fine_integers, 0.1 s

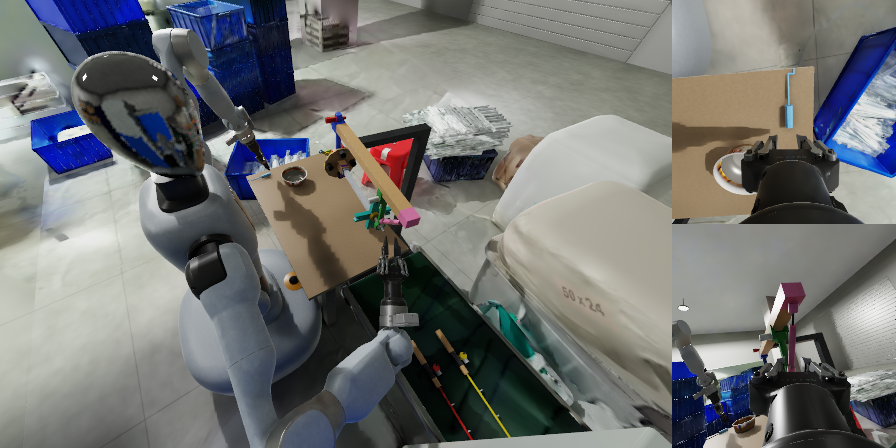R 452 -245 668, 47 80 37, 88 -40 -26, 28. L 309 554 463, 30 -2 -95, 8 100 1, 35. Camera 75 -585 1304, 32 57 -76, 87 -49 0
45229,-24531,66790,-12616,-4972,-15757,2812,30869,55426,46254,1105,28294,-61,3512

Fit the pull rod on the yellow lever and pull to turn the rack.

45225,-24509,66782,-12611,-4959,-15762,2818,27951,56048,45949,931,28734,443,3626
